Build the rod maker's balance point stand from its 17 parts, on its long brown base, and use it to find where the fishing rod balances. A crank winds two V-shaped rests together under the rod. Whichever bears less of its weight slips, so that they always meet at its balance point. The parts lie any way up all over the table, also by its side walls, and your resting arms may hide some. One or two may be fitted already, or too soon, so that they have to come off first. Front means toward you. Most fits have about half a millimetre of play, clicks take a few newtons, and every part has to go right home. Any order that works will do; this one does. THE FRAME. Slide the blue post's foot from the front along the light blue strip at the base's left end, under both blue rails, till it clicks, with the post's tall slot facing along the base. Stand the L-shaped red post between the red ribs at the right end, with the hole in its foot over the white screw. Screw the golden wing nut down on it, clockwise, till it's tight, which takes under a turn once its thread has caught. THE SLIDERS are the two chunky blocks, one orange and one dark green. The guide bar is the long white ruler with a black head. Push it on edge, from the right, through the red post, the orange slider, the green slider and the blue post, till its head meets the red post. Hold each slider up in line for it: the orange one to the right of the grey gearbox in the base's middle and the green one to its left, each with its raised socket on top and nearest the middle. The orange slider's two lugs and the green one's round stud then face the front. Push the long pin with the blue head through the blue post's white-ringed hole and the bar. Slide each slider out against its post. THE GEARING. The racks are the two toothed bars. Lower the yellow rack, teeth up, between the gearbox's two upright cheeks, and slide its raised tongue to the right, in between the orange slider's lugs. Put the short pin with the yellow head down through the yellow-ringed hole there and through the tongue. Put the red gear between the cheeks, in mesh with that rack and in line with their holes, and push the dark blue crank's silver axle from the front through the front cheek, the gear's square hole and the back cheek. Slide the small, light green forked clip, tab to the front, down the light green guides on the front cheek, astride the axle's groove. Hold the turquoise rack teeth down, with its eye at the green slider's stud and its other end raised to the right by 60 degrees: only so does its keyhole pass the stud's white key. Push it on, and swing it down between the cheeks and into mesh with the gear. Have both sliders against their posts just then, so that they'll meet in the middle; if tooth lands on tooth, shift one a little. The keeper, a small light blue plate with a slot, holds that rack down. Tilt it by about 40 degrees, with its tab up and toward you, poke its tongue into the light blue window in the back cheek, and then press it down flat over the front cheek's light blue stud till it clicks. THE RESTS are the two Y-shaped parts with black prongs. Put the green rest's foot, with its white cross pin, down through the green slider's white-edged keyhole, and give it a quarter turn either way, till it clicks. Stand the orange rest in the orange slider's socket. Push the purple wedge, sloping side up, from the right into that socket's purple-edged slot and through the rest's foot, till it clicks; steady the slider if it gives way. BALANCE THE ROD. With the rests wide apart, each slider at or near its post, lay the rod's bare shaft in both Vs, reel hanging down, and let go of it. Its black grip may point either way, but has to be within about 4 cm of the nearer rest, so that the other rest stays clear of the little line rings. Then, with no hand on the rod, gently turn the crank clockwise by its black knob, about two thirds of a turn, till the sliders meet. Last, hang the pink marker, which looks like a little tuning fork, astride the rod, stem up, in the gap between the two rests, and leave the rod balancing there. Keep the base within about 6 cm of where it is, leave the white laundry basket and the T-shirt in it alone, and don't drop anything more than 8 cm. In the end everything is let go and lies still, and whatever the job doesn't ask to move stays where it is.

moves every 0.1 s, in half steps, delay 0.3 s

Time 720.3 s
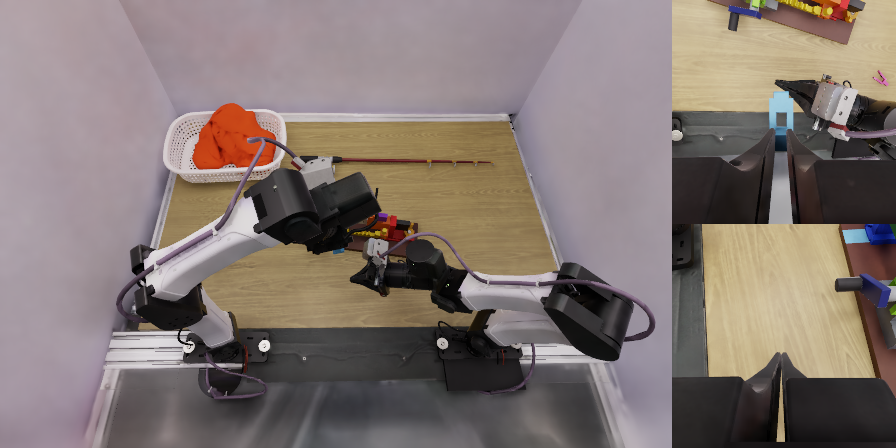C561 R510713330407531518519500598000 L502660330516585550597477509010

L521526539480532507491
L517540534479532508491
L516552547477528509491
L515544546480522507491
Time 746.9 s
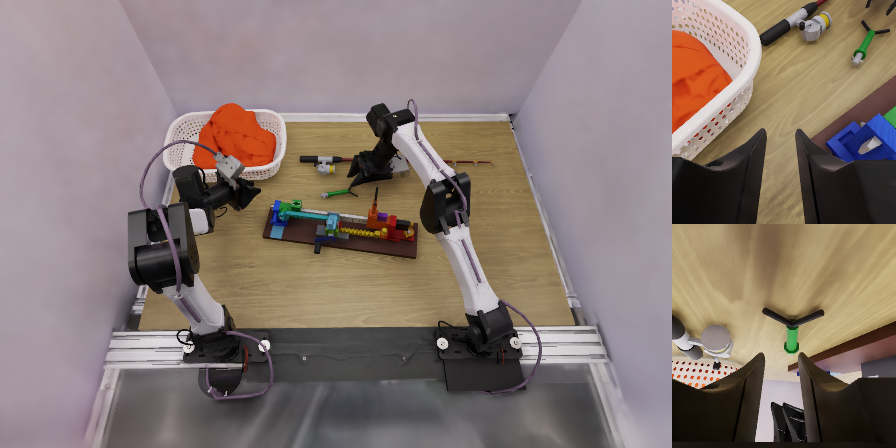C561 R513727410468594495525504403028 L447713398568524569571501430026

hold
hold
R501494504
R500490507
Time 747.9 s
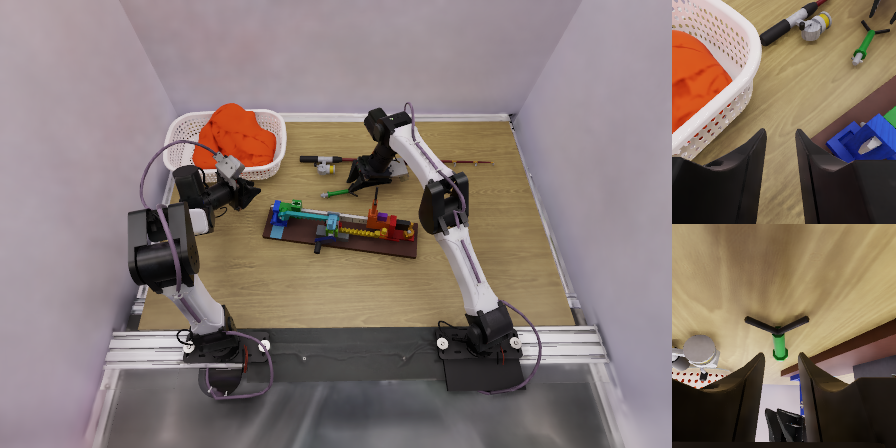C561 R513729408469595492526501403028 L447713398568524569571501430026

R474530499
R477534499
R483534497
R485534496
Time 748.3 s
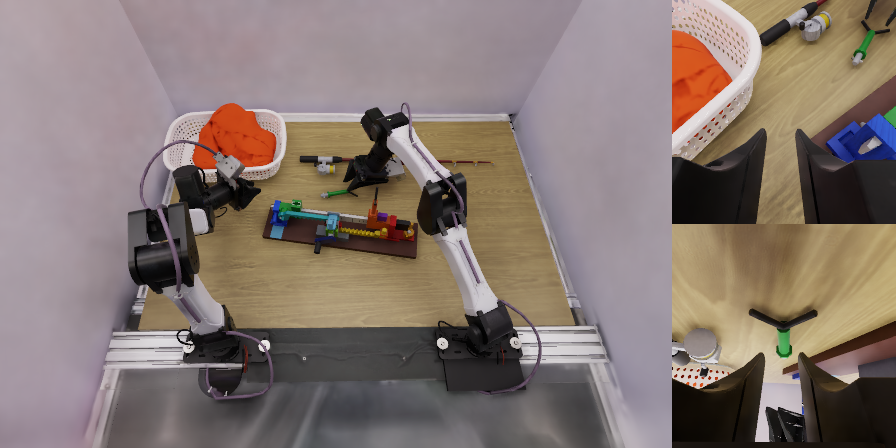C561 R510729409468594495526503404028 L447713398568524569571501430026

R483532497
R483532497
R486526498
R490526497
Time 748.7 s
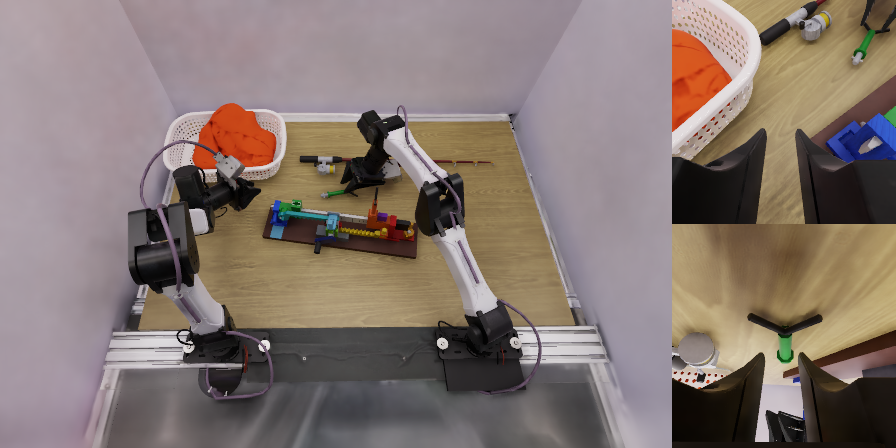C561 R509731409468594494526503403028 L447713398568524569571501430026

R493526497
R495526496
R495524496
R495524496
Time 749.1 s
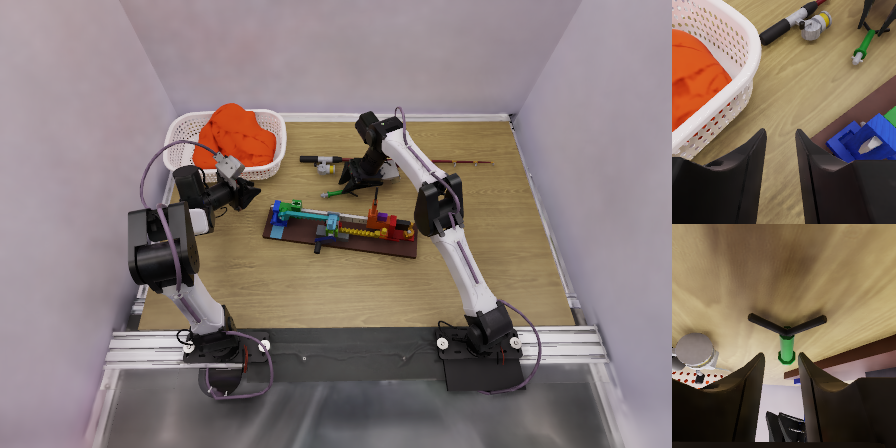C561 R507731409467594495526504403028 L447713398568524569571501430026

R495522496
R496514498
hold
R500494503
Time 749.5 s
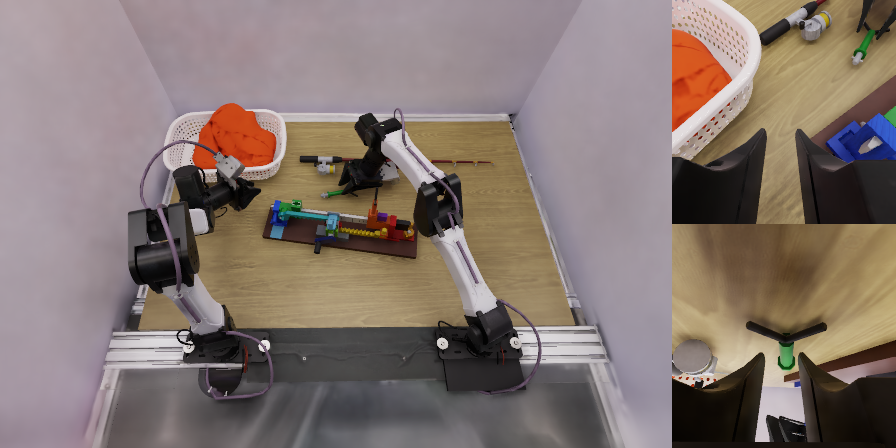C561 R507733408468594494526502403028 L447713398568524569571501430026

R501492504
R500492503
R500492503
R500492503
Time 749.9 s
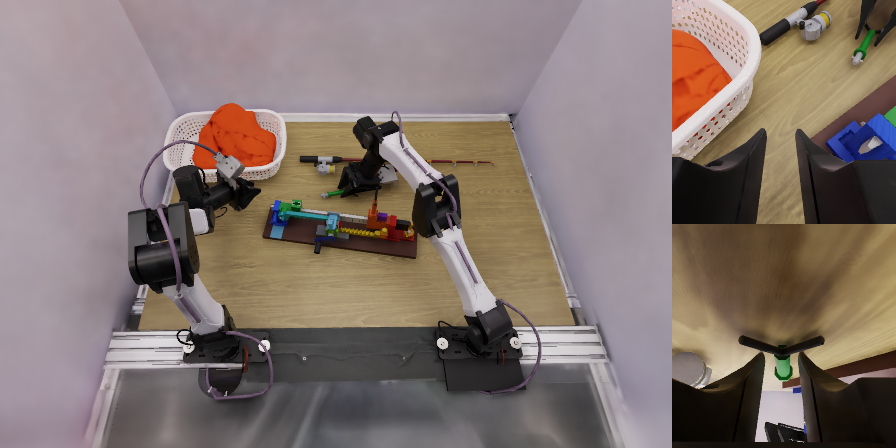C561 R507735408469595493526501403028 L447713398568524569571501430026

R500492503
R500492503
R500492503
R501494502
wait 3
R504502495
R506504491
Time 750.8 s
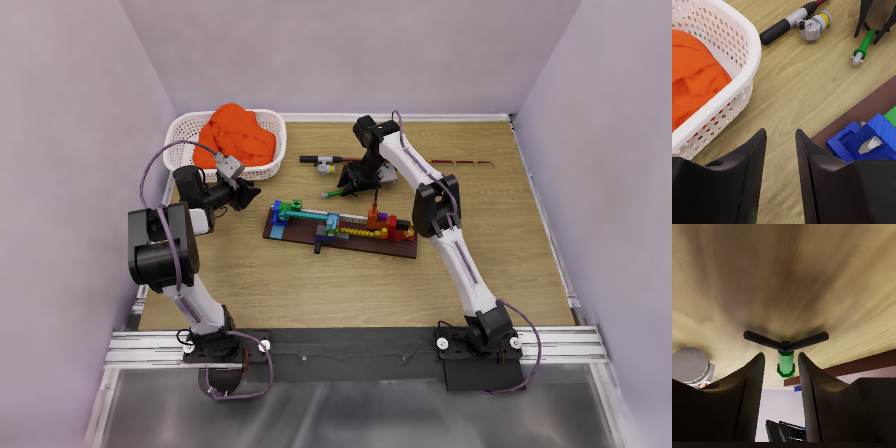C561 R507735408468595494526502403028 L447713398568524569571501430026

R504498495
R504498495
hold
hold
hold
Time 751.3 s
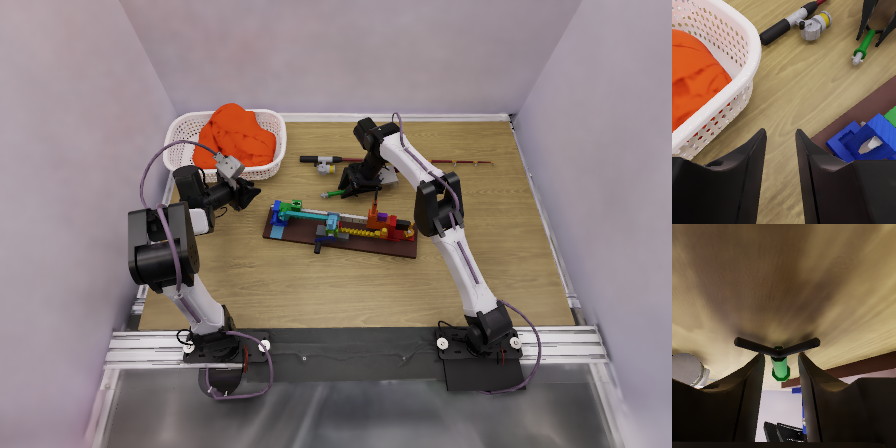C561 R507736407468594493526501403028 L447713398568524569571501430026

hold
hold
hold
hold
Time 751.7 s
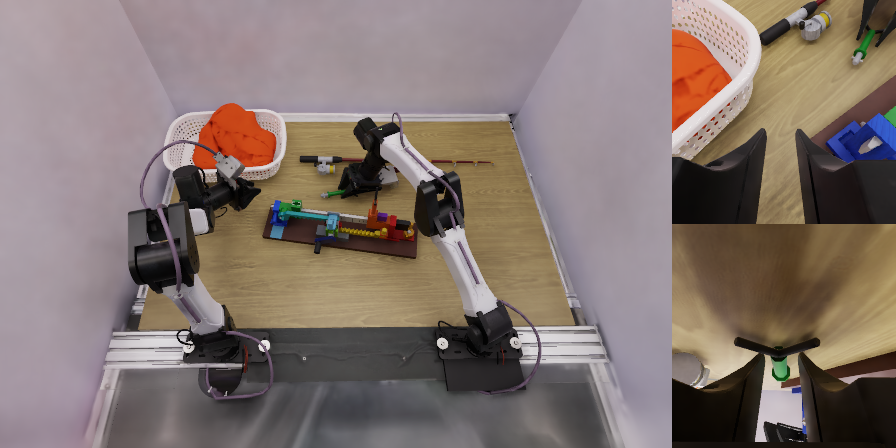C561 R507736407468594493526502403028 L447713398568524569571501430026

hold
R503498500500500497471
R503498500500500497471
R500498500499500498482
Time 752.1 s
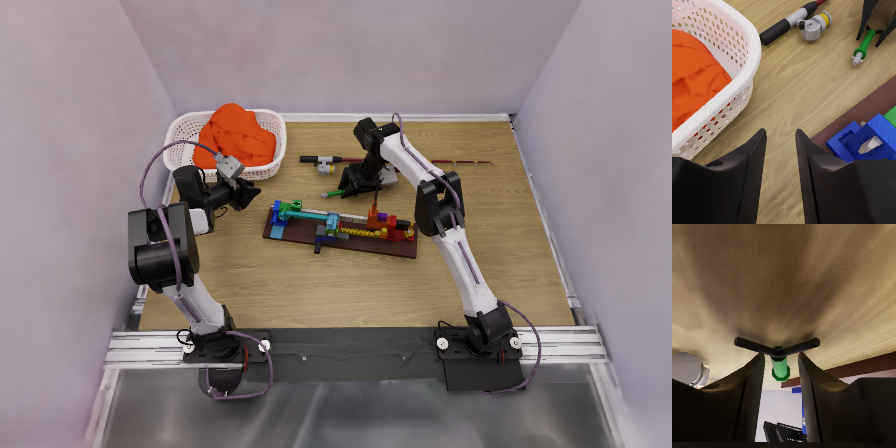C561 R507736407468594493526502403028 L447713398568524569571501430026

R500498500499500498489
R500496500499500498489
R498502497498500501489
R498508494
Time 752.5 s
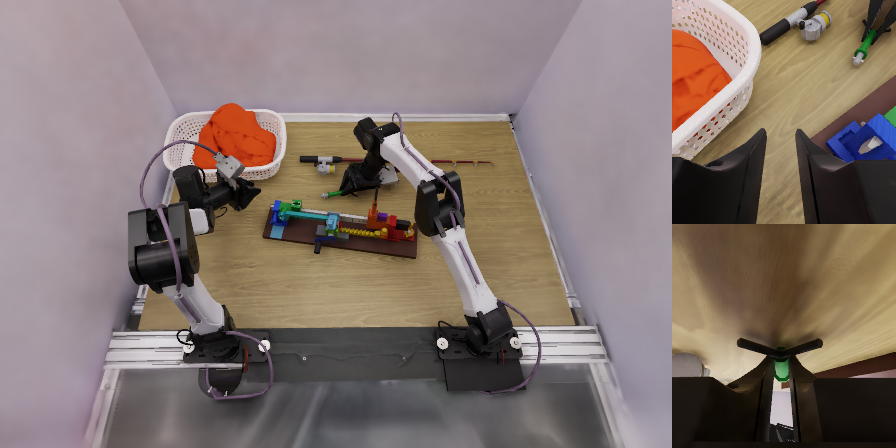C561 R507735407469595494525502403011 L447713398568524569571501430026

R498512494
R497510495
R496508498
R498508497
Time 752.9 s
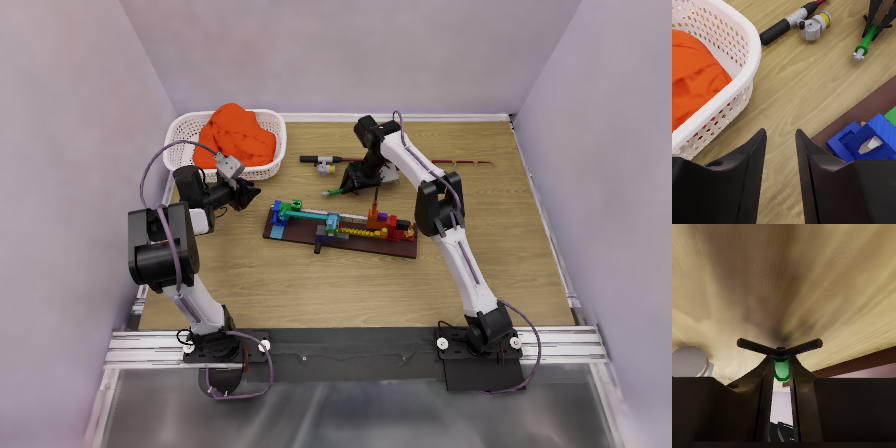C561 R508734408469595495525503403011 L447713398568524569571501430026

R497506500
R497504500
R497498502
R497498502
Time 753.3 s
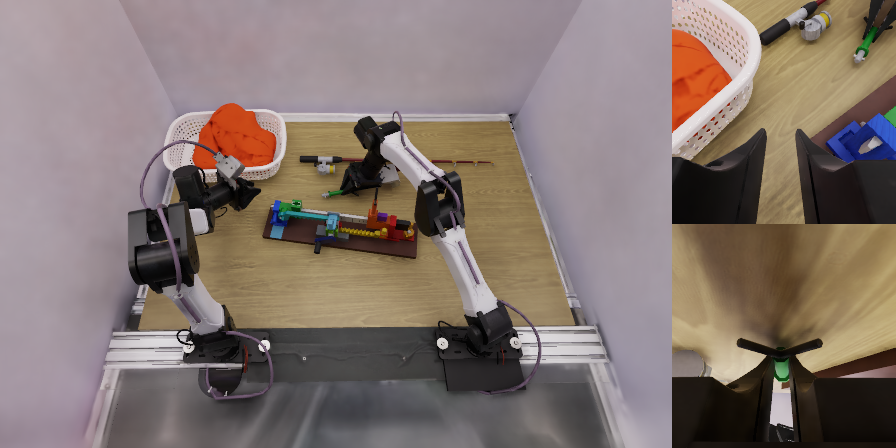C561 R508736407470595493525501403011 L447713398568524569571501430026

R497498502
hold
hold
hold
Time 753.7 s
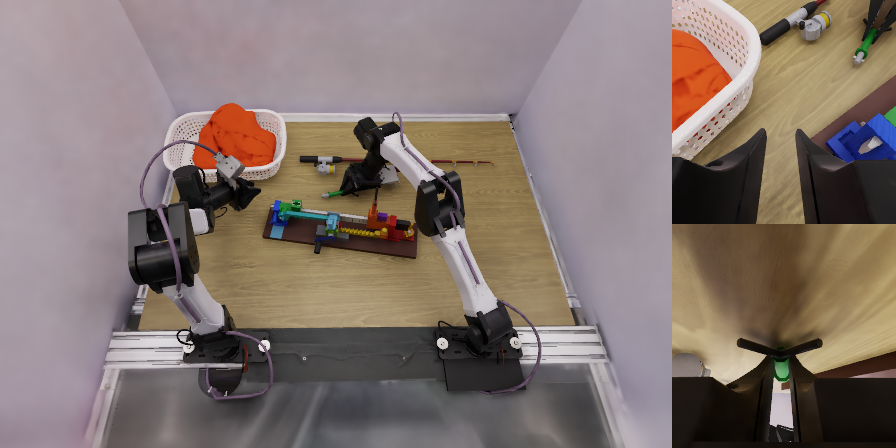C561 R508736407469595494525502403011 L447713398568524569571501430026

R498490501
R499482498
R499474498
R500472497500500500490
R501474494
R501484494
R501490492
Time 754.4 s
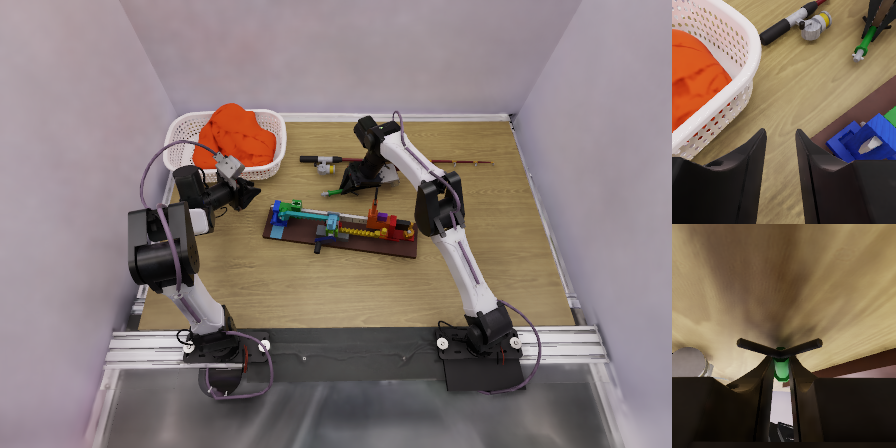C561 R507733408469595495525503403011 L447713398568524569571501430026

R503490493
R501490494
R503488493
R502488496
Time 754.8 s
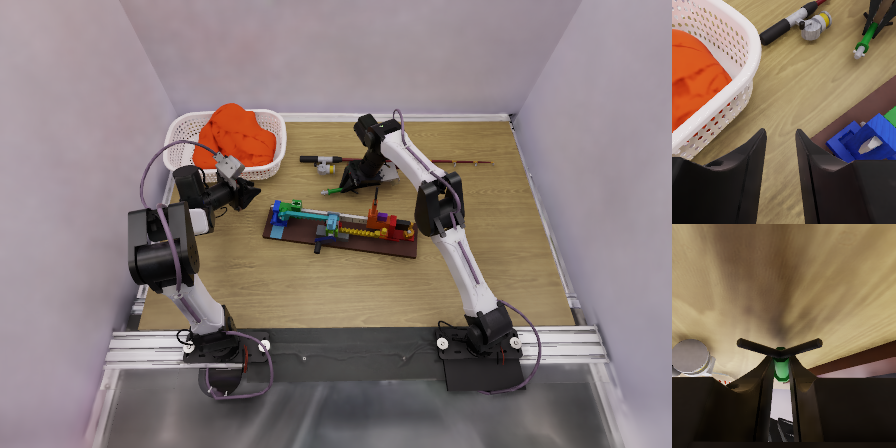C561 R507733408469595495525503403011 L447713398568524569571501430026

R500488497
R500488500
R498490501
R500490503
R498490504
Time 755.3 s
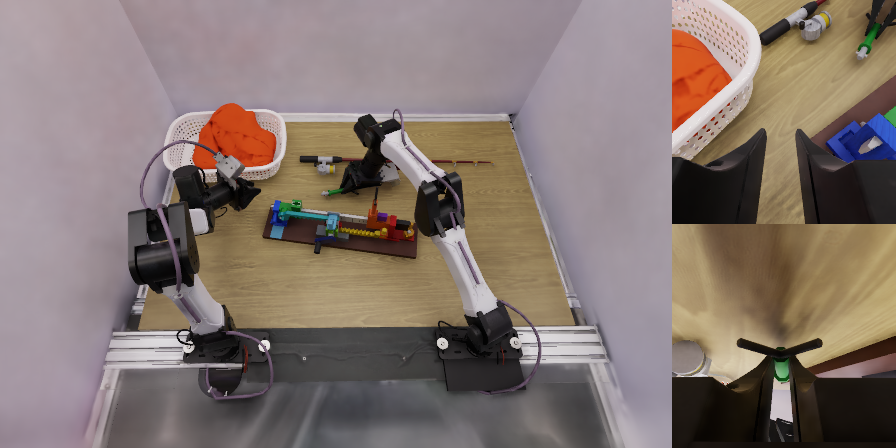C561 R508733407469595494526502403011 L447713398568524569571501430026

R500490503
R500492503
R500496503
R498496501
R498496501
R500496503
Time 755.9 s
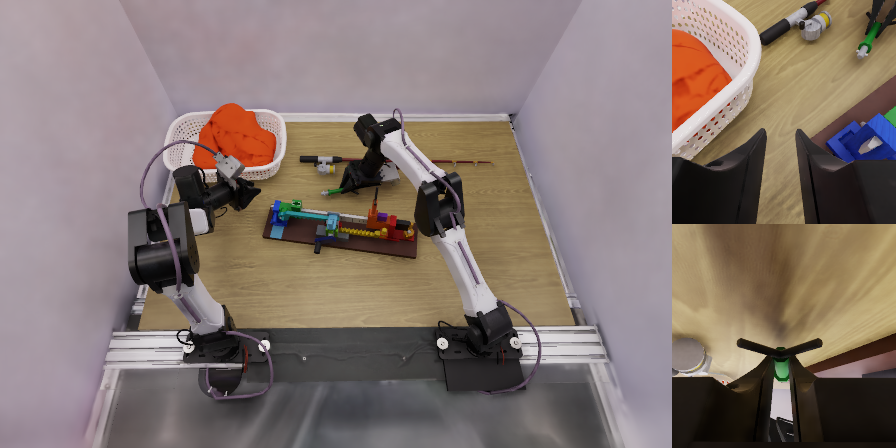C561 R508732407469595494525502403011 L447713398568524569571501430026

R501496502
R501496502
R498496501
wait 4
R500486500503500500490
R499470498506498501490
R493440497516492501490
R487416495525486497490
R483412490535478490490
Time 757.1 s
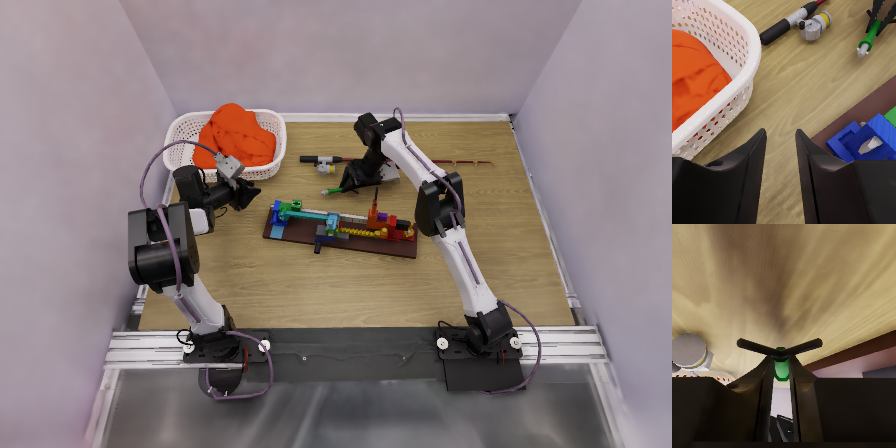C561 R507730407469595495525503403011 L447713398568524569571501430026

R480418490540472484490
R484434492543470477490
R488444496545472473490
R494454499547472469490
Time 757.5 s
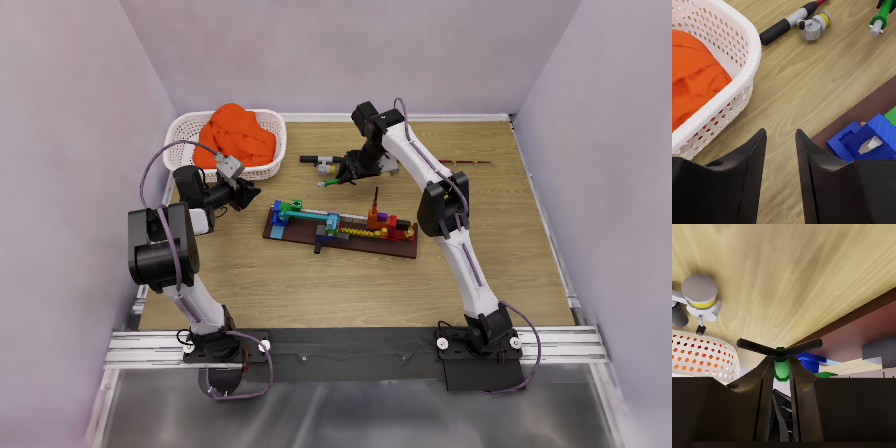C561 R503716406468594506532517407011 L447713398568524569571501430026

R494454502548474468490
R492452506550474467490
R490456510550474467490
R488460514552476466490
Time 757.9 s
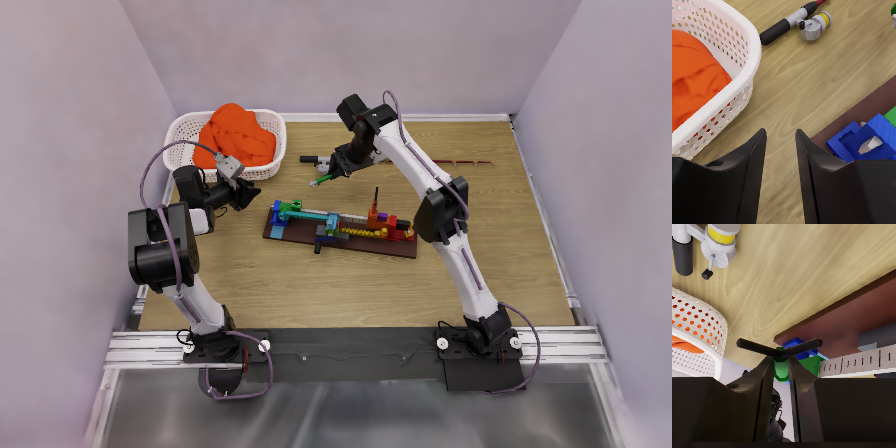C561 R498706403475595520548530417011 L447713398568524569571501430026

R489458515553476464490
R490450517554478466490
R487444519557478467490
R487444519558482464490
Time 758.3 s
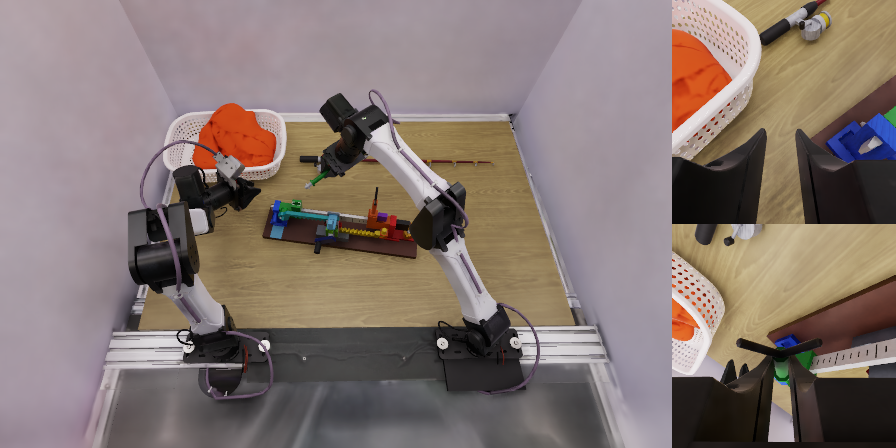C561 R494701400483592535563538432011 L447713398568524569571501430026

R487452519557484462490
R484460516554486459490
R483456517555486461490
R484450516557488459490
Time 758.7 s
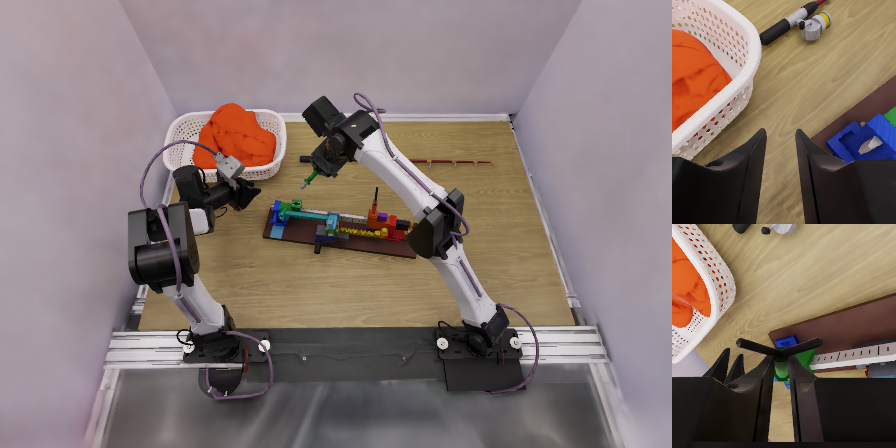C561 R490693397487585551574542448011 L447713398568524569571501430026

R483450514557490459490
R486452508557494457490
R485456503556496455490
R486460498555498453490
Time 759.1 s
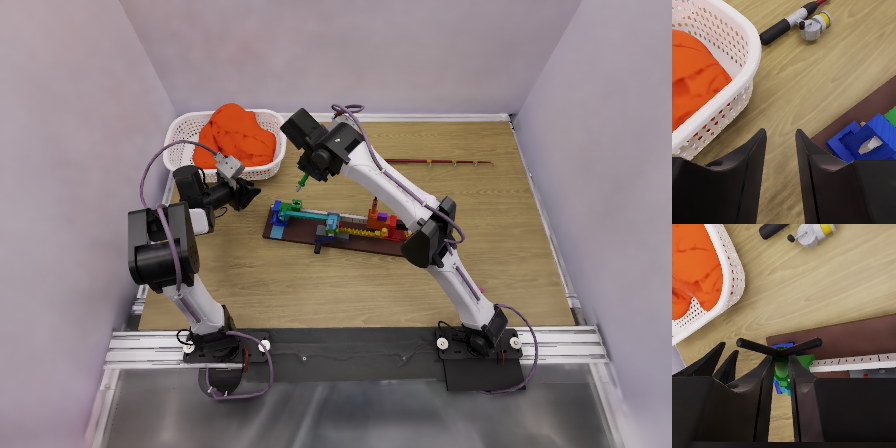C561 R485688394493574566586539466011 L447713398568524569571501430026

R485462493555500453490
R486474488554504452490
R487480482554506452490
R492492486549508458490
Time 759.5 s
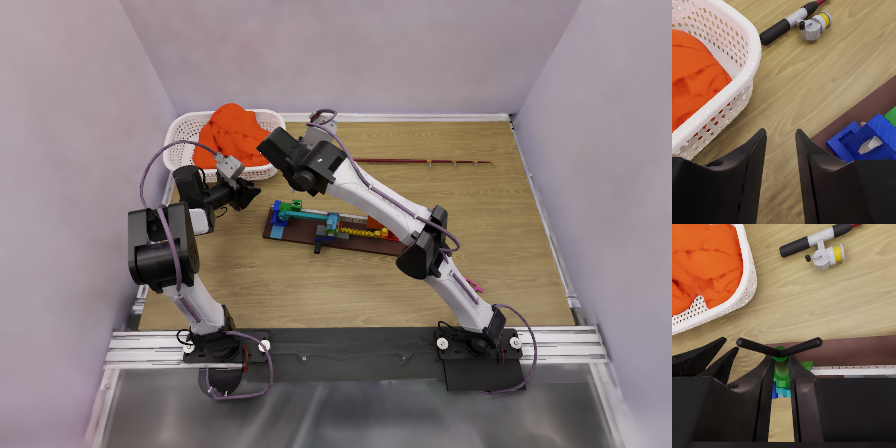C561 R478683389499557582595526483011 L447713398568524569571501430026

R499500491542510465490
R504500499536512474490
R509492506533514481490
R511486509528514487490
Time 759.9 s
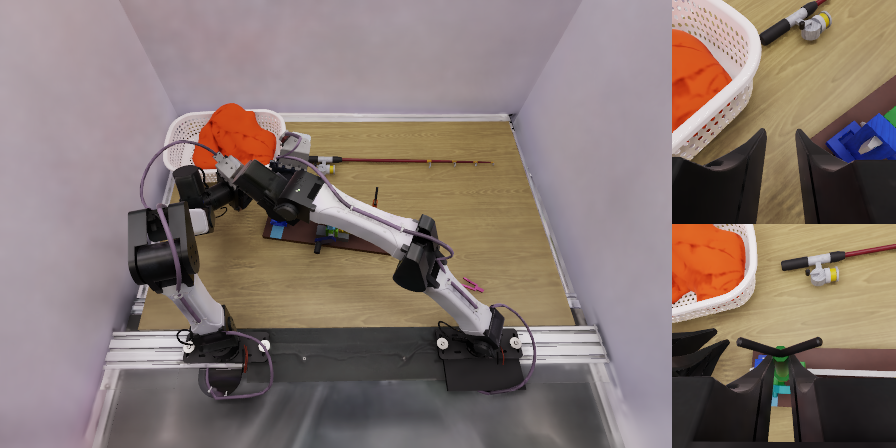C561 R474686382505542591599508491011 L447713398568524569571501430026

R513486508523512491490
R514490510518510494490
R516498508515510494490
R514502510515510494490
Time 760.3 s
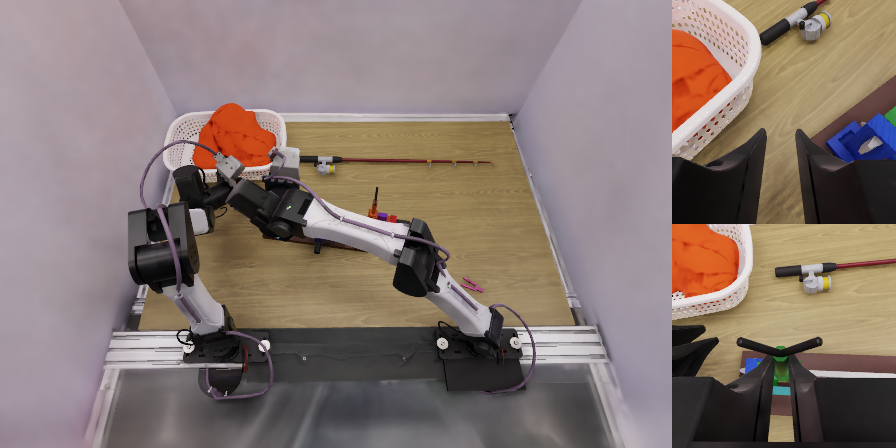C561 R473688381508534594600502490011 L447713398568524569571501430026

R513502508515510494490
R513502508514510495490
R512494506514508495490
R510488507512508496490
